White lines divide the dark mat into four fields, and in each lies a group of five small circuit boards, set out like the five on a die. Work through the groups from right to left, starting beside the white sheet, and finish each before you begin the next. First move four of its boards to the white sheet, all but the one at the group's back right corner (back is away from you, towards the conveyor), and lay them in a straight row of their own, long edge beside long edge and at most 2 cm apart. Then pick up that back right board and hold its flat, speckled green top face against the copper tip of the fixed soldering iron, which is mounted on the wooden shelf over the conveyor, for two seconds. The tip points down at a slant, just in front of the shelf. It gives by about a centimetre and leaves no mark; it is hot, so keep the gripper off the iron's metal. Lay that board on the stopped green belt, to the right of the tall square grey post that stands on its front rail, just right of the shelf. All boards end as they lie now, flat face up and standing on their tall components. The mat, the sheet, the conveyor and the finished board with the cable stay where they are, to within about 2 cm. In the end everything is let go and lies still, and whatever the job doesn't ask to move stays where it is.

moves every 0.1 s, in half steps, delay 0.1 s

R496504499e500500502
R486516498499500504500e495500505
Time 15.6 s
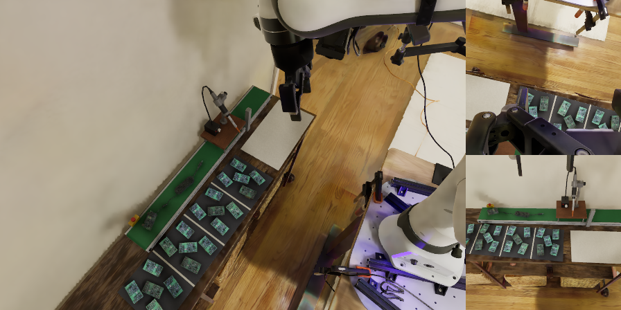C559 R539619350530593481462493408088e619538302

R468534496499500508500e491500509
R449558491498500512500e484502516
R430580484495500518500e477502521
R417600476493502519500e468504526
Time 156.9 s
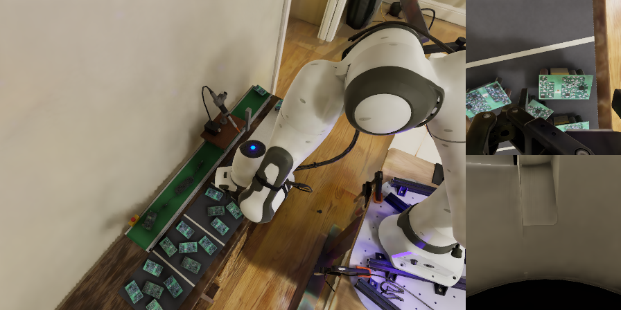C559 R503739335488599488564499423088e561578332

R490502503
R492502503
R496500501
hold
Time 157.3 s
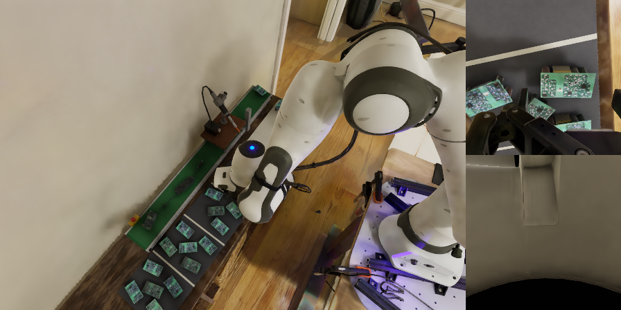C559 R502740335487598488564499423088e561579333

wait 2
R497512504
R493522505
R493524505
R495528505
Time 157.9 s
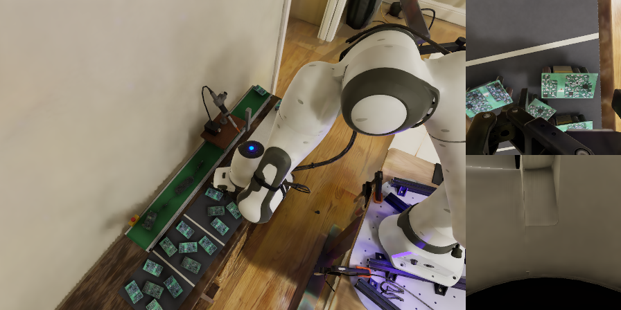C559 R501741335487598487564498423088e560580333

R497528504
R499526504
R499524504
R499522506
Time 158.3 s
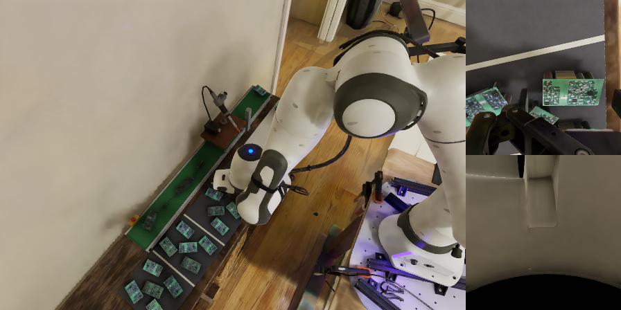C559 R501745335487598487563498423088e558583334

R499518506
R503514505
R510510503
R510506503
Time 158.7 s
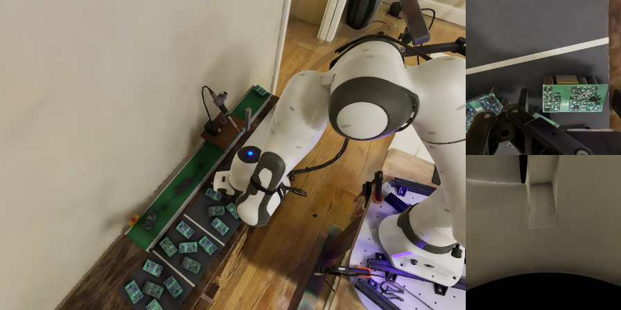C559 R501747334487598487563498422088e558585334

R507502505
R507500505
R505498505
R505498505
R505498505
R506500503
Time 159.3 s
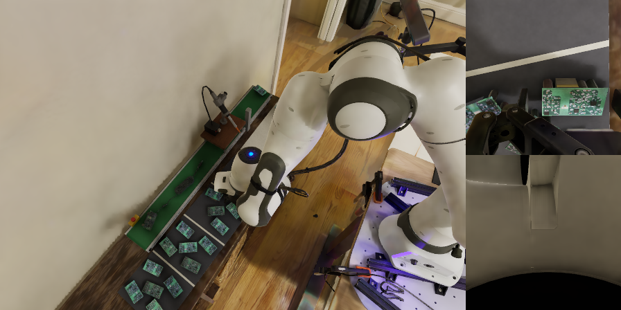C559 R501748335487598487563499423088e558586335

R506500503
R506500501
R508500501
R506500501
R506500501
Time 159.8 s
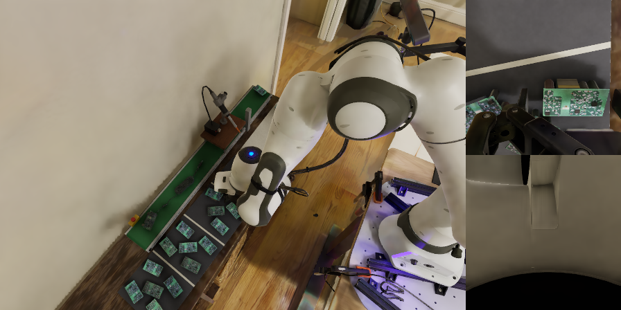C559 R501748335487598488564499423088e558586335

R504498499
hold
hold
hold
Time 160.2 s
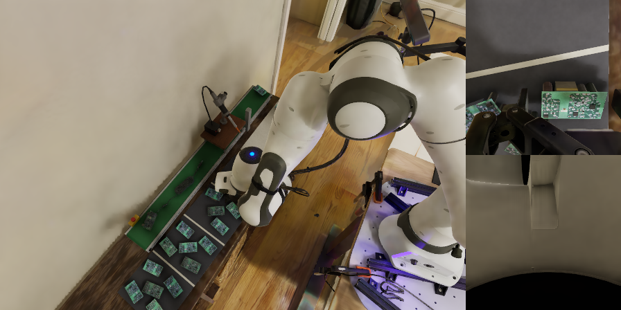C559 R502748335487598488564499423088e558586335

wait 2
R500490498
R500484498
R500484498
R501486496
R503486496
R503488496
R503488496
R501488496
R501488496
R501490496
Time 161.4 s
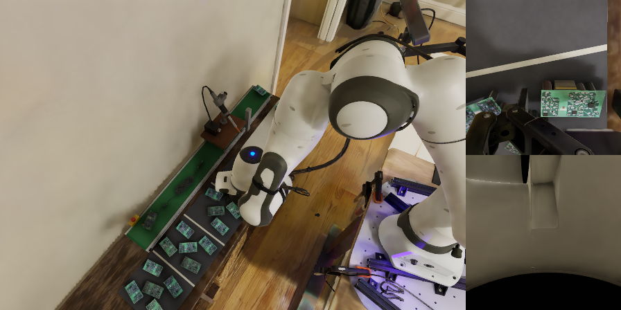C559 R502747335487598488564499424088e558585335

R501494496
hold
hold
hold
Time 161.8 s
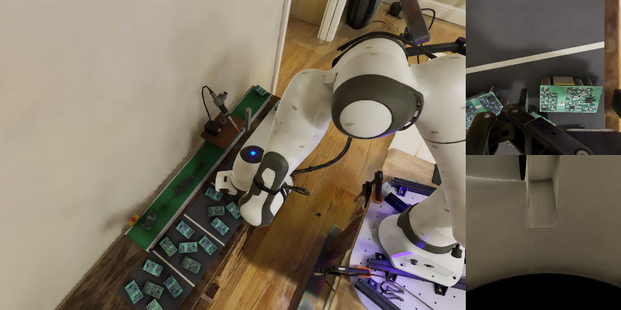C559 R502746335487598488565500424088e558584334

hold
hold
hold
hold
hold
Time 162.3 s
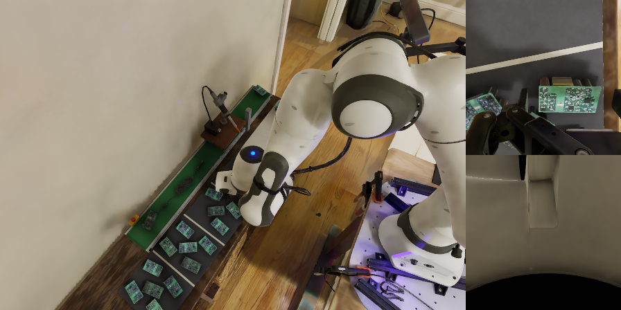C559 R503746335487598488565499424088e558584334

hold
R498502502
R498502502
R498502502
R498502502
R498502502
R498502502
R498502502
R498502502500500500460
R498502502500500500460
R498502502500500500460
